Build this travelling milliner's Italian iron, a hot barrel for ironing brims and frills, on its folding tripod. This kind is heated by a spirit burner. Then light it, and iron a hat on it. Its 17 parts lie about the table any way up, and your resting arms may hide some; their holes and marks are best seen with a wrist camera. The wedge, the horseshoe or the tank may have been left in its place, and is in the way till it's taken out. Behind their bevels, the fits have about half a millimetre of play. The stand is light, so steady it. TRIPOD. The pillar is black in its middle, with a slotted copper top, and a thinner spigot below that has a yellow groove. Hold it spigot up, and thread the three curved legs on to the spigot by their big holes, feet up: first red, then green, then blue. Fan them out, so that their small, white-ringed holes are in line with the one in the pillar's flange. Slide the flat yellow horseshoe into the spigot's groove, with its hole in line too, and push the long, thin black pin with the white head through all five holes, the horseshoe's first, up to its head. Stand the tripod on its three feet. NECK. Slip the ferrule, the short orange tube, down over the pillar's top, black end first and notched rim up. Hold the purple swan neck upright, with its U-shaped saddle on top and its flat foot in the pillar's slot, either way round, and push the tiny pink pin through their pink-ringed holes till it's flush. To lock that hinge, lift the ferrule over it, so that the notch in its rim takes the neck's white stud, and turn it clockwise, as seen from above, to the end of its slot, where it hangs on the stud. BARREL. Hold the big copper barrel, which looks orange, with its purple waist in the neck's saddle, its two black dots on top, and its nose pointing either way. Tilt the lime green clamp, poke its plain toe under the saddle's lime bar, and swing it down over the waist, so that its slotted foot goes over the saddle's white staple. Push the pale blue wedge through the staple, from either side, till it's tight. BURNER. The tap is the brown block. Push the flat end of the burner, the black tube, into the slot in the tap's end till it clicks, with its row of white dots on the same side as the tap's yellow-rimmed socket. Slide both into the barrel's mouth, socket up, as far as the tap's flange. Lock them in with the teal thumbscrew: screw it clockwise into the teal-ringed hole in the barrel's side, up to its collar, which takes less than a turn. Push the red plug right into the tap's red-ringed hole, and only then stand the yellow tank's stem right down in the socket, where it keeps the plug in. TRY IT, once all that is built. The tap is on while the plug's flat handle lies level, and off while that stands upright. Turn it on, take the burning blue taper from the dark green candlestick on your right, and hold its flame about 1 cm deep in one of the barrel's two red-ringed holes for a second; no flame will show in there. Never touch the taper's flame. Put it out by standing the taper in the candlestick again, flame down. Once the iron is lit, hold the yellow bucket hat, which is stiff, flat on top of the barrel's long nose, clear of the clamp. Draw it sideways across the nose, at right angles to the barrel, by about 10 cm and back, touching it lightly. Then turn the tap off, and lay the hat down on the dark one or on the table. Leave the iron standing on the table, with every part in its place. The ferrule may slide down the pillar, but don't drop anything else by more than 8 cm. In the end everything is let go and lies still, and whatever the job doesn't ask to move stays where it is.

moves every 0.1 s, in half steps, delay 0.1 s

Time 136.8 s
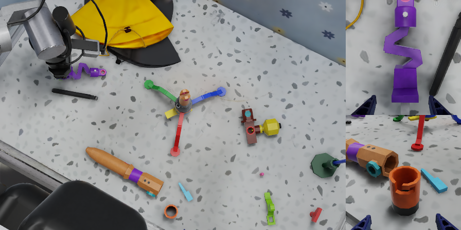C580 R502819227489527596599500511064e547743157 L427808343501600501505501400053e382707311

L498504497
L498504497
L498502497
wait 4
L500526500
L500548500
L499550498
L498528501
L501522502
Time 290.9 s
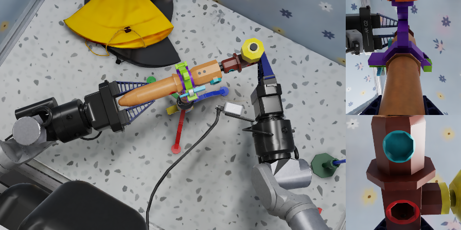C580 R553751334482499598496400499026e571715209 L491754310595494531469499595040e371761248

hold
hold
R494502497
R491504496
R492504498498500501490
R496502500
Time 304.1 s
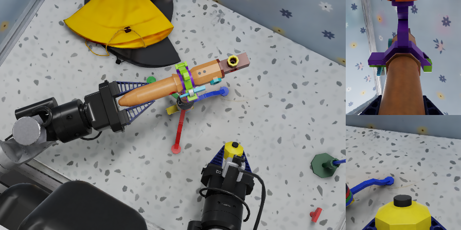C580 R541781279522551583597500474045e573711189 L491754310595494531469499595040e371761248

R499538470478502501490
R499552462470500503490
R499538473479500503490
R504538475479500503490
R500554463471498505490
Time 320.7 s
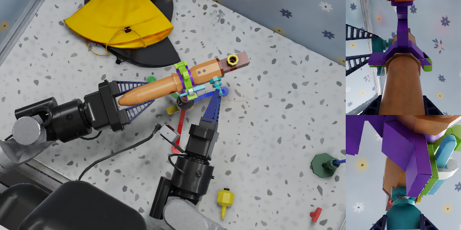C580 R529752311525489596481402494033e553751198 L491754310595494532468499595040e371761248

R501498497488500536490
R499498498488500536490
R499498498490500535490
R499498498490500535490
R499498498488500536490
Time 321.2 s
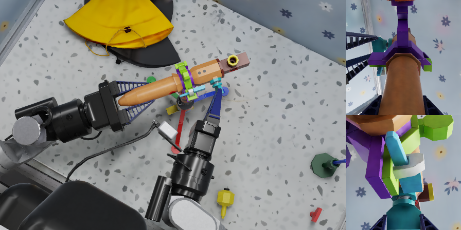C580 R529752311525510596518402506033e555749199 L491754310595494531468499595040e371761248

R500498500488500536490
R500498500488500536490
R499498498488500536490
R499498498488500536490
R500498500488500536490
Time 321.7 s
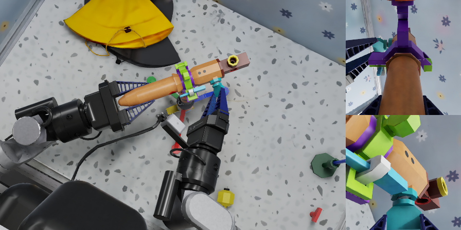C580 R529752311518529594549415517033e558745201 L491754310595494531469499595040e371761248

R500498500490500535490
R500498500489500534490
R500498500487500535490
R500498500488500536490
R500498500488500536490
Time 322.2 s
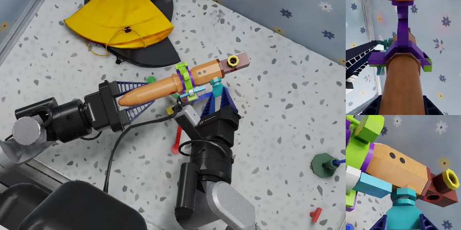C580 R529752311507542591572435524033e562740201 L491754310595494531469499595040e371761248

R500498500488502536490
R501498502490502535490e507490496
R501498502490500535490
R500498500488500536490
R500498500488500536490
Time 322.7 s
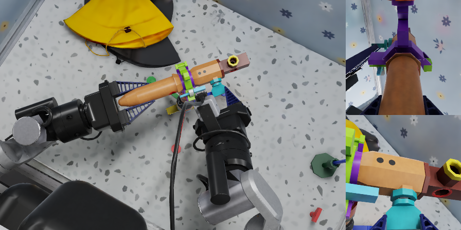C580 R529752311492551585589466529033e565736200 L491754310595494531469499595040e371761248

R501498502488500536490
R499500503488500536490
R499500503490500535490
R500500500490500535490
R500500500488500536490
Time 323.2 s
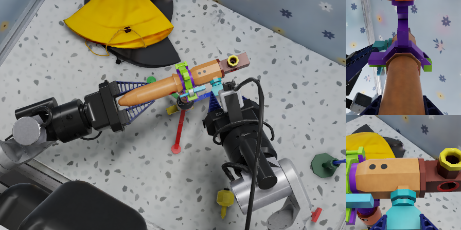C580 R529752311473554580595500531033e566733199 L491754310595494531469499595040e371761248

R500498500488500536490
R499500503488500536490
R499500503488500536490
R498500501488500536490
R498500501488500536490
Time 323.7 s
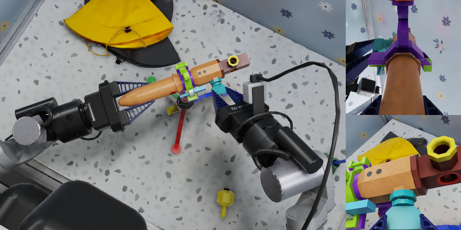C580 R529753311455551574589535529033e565735200 L491754310595494531469499595040e371761248

R498500501487500537490
R498500501487500537490
R498500501487500535490
R498500501487500535490
R498500501488500536490
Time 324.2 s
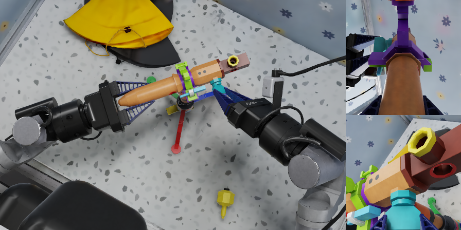C580 R529753311440541569572566523033e563738204 L491754310595494531469499595040e371761248

R498500501488500536490
R498500501488500536490
R498500501488500536490
R498500501488498536490
R498500501488498536490
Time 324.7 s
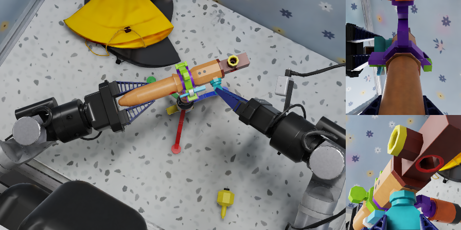C580 R529753311429526565545588514033e559741208 L491754310595494531469499595040e371761248

R498498501488500536490
R497498499487500537490
R497498499492500523490
R497498499498498505490
hold
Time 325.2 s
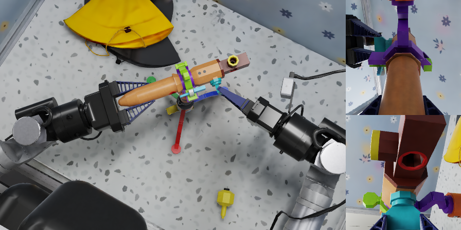C580 R529753312424512564521598506033e556743212 L491754310595494531469499595040e371761248

hold
hold
hold
R497498499499500510490
R497498499495500519490
R500500500492500523490
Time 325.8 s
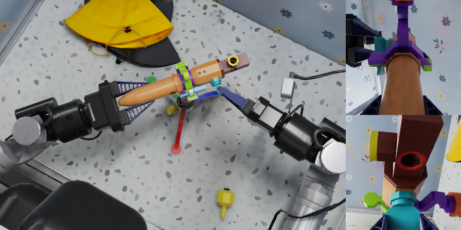C580 R529753312423509563515599505033e556744213 L491754310595494531469499595040e371761248

R500500500491500521490
R500498500491500521490
R500500500494500522490
R500500500494500522490
R500500500492500523490
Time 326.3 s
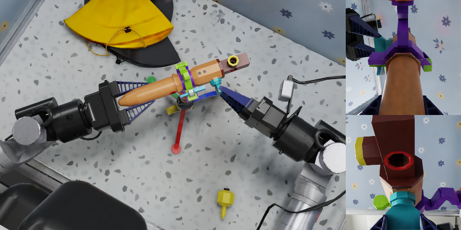C580 R529753312422499563497600499033e553745216 L491754310595494531469499595040e371761248

R500500500491500521490
R500498500493500520490
R500498500494500522490
R500500500492500523490
R500500500492500523490
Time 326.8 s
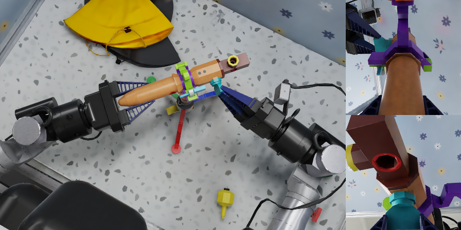C580 R529753312424488564478597492033e551747218 L491754310595494531469499595040e371761248

R500498500492500523490
R500500500500500500490
R500500500500500500490
hold
hold
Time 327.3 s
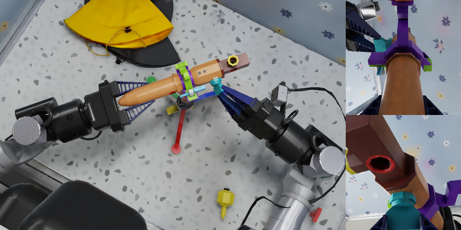C580 R529753312425483564470595489033e549747219 L491754310595494531469499595040e371761248

hold
hold
R500500500500500500516
R500500500500500500516
R500500500500500500513
hold
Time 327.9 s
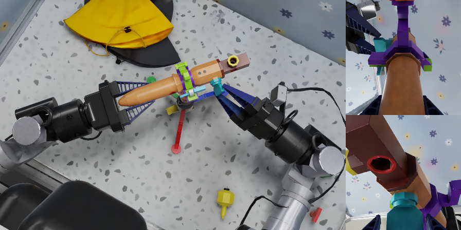C580 R529752312425482564469594489047e550748218 L491754310595494531469499595040e371761248

hold
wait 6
R519506478489506497500
R539512455475510493500
R537512456479508491500
R520506454479510491500
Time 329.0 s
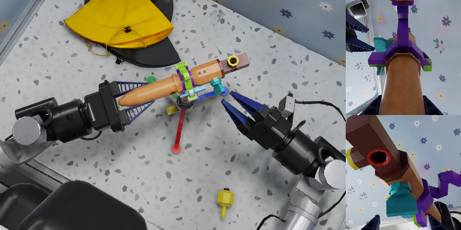C580 R534754306428492569471594480047e552749208 L491754310595494531469499595040e371761248

R514506444472514491500
R513510433468514488500
R509508435468512488500
R514514439470512487500
R516520443469512485500
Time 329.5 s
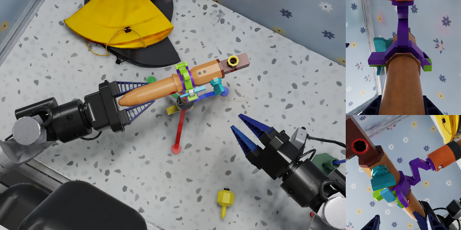C580 R539757292438519576475587458047e558745184 L491754310595494531469499595040e371761248

R523536451467510486521
R528548459467508486521
R521536477480504493511
R521538484484502493500
R531554482479504491500
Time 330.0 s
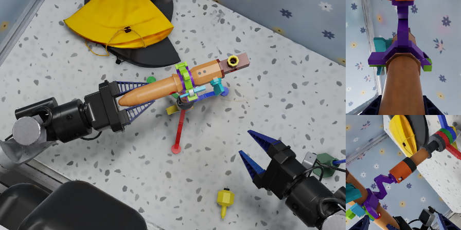C580 R545766282447544572480577439068e562735173 L491754310595494531469499595040e371761248

R534552483477504492500
R535552480477504492500
R540552477476506490500
R538548478477506492500
R539544476477506492500
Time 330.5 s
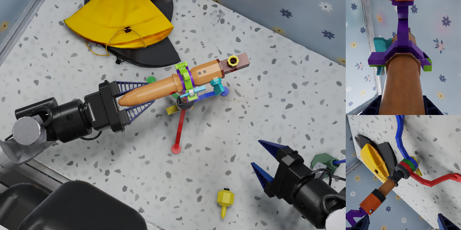C580 R555780276454562563483564425068e565730174 L491754310595494531469499595040e371761248

R544546473474508491500
R541542475477508492500
R540538473479508491500
R544540468476510490500
R541534470479510491500
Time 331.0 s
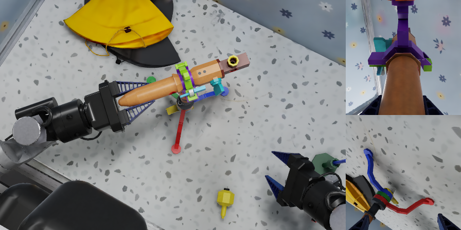C580 R566791269464578551482548414068e567726176 L491754310595494531469499595040e371761248

R540532468480510493500
R546534463477512492500
R541528467480510493500
R541524467479512491500
R546526460476514490500
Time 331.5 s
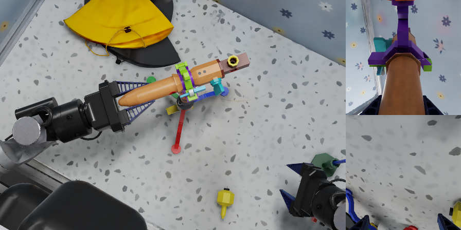C580 R577799260475589538476532408068e569723178 L491754310595494531469499595040e371761248

R539520467480510493500
R539518464480512493500
R547518457478516489500
R538516462482512492500
R535512464483512494500
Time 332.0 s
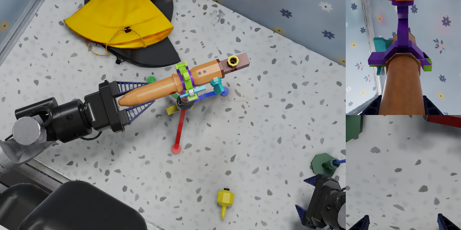C580 R588804250486597522467516407068e570720180 L491754310595494531469499595040e371761248

R539510460482516492500
R537508463483514491500
R520504479491506496500
R514504485492506498500
R517504481491508496500
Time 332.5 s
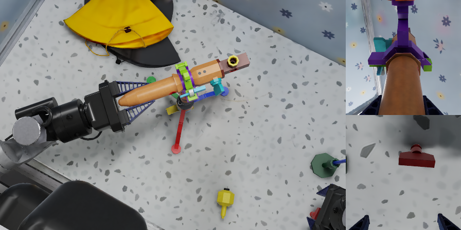C580 R596806242494599510458506409068e571719182 L491754310595494531469499595040e371761248

R515504482491506496500
R513504483492504498500
R512502489495504498500
R508504491496504497500
R507504492496504497500
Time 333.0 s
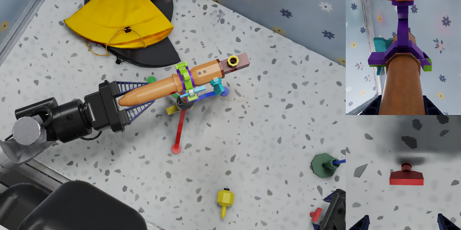C580 R600807238497600503454502411068e571719183 L491754310595494531469499595040e371761248

R508502491495504498500
R509502488495504498500
R504502495
hold
hold
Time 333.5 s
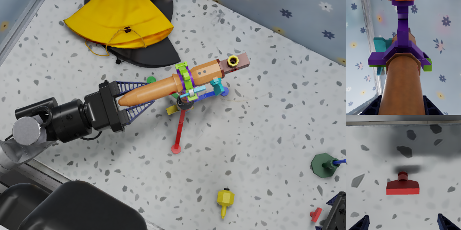C580 R602807236499600500452500412068e571719184 L491754310595494531469499595040e371761248

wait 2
R500526500
R500546500
R499550498
R502528499
R500520500
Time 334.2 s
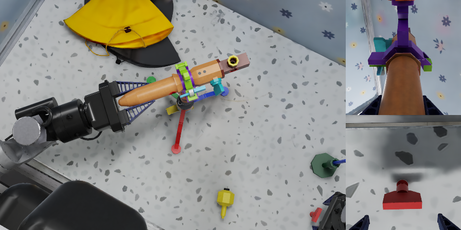C580 R602815236499600500451499413068e570723186 L491754310595494531469499595040e371761248

R501522502
R498524501
R500520500
R501516502
R501514502
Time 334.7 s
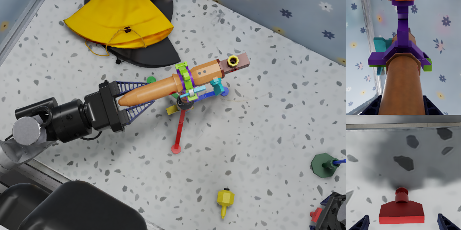C580 R602821236499600500451499413068e569726187 L491754310595494531469499595040e371761248

R501512502
R500512500
R500512500
R500508500500500500460
R501502502500500500460
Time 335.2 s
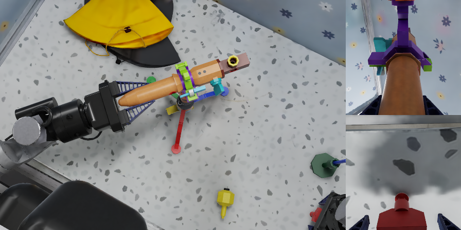C580 R602824236499600500451499413061e569728188 L491754310595494531469499595040e371761248

R501500502500500500460
R500500500500500500460
R500500500500500500460
R500500500500500500460
hold
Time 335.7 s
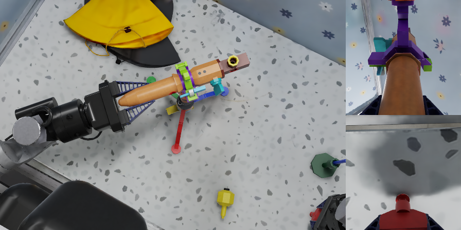C580 R602824236499600500451499413041e569726187 L491754310595494531469499595040e371761248

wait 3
R494454494503496501490
R486408487506494503490
R492398509517486506490
R490414535525476511490
R494420547526476510490
R497422548526478510490
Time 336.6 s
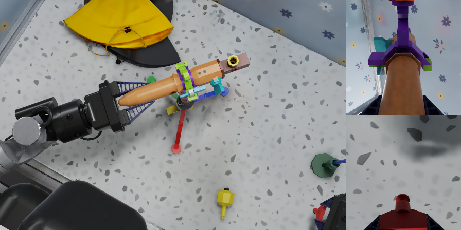C580 R599803239491599513463509408041e571718181 L491754310595494531469499595040e371761248

R492422551529478511490
R488422553529478511490
R482426554530478508490
R475428558532480507490
R468430557532482507490
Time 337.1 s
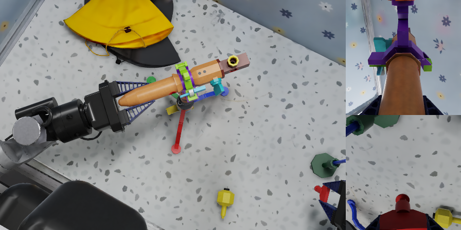C580 R595783253477591535481531407041e572715182 L491754310595494531469499595040e371761248

R463430560533482509490
R460434559533482506490
R460436559535484505490
R457438559537486504490
R455440558537488504490
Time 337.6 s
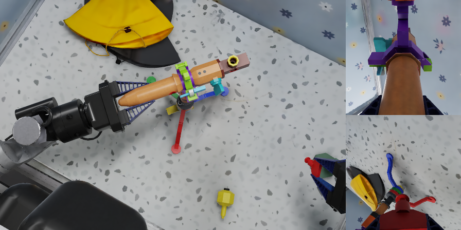C580 R585766269464574556493558419041e571717183 L491754310595494531469499595040e371761248

R454442556538488502490
R452444557538490502490
R454454553535494501490
R458460547532496500490
R468472532523496501490
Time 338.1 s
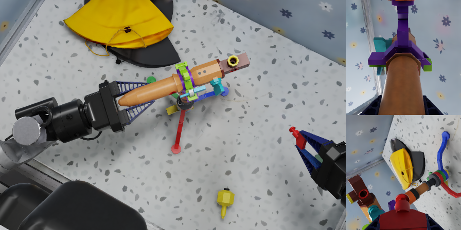C580 R573752283458552574498581442041e569725181 L491754310595494531469499595040e371761248

R467476535525498500490
R458474544534500499490
R465482531525500500490
R465492531522502499490
R456494543529504498490
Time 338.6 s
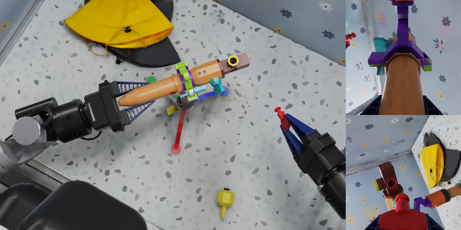C580 R564746293457533584499593463041e564735181 L491754310595494531469499595040e371761248

R459500533522504499490
R460506532521506497490
R454514537525506495490
R449518536522506499490
R471508518512504500490
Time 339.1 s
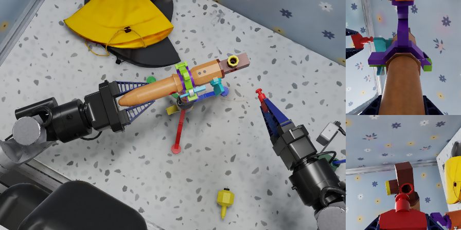C580 R553748303463514592501599485041e555748182 L491754310595494531469499595040e371761248

R476508514509502500490
R479510519512504498490
R475514516511504499490
R482510513509504500490
R484508512507502501490
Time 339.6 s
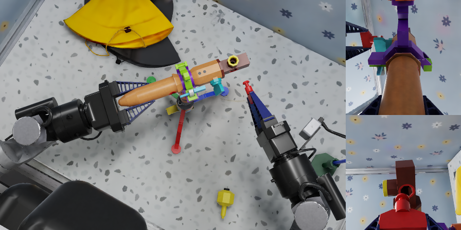C580 R546750308466505594502600495041e548755184 L491754310595494531469499595040e371761248

R487508510504502500490
R491506508504502500490
R491506508504502500490
R491506508504502500490
R492506507504502500490
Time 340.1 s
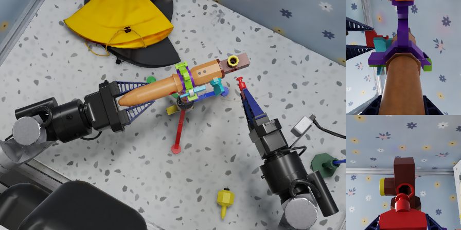C580 R543752310467500594503600500041e543758185 L491754310595494531469499595040e371761248

R496506505
R498504501
hold
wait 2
R498500505
R497500511499498498490
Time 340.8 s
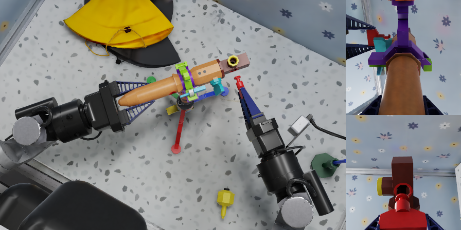C580 R542753311468500595503600501041e542759186 L491754310595494531469499595040e371761248

R496500514
R496500514
R495500512497498499490
R497498506
hold
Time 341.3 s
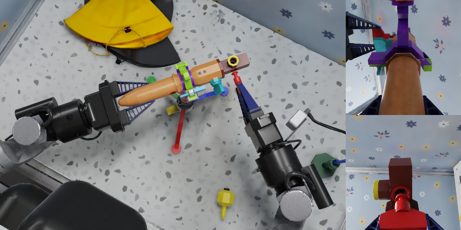C580 R541753314466501594504600500041e543759188 L491754310595494531469499595040e371761248

hold
hold
R501500506
R499500510
R496498514
R494498515
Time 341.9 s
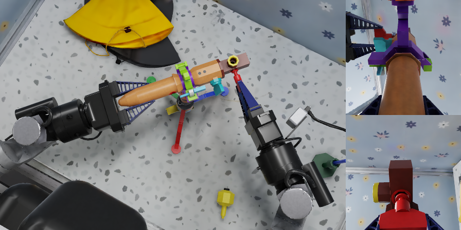C580 R541753315466502594504600500041e544759190 L491754310595494531469499595040e371761248

R495498512
R495500512
R496500514
R496500514
R496500514
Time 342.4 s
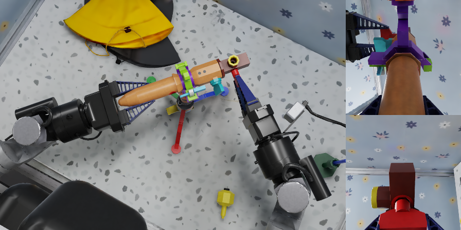C580 R540753318466501594504600500041e544759192 L491754310595494531469499595040e371761248

R495498512
R495498512
R496500514
R498500508
R497500504
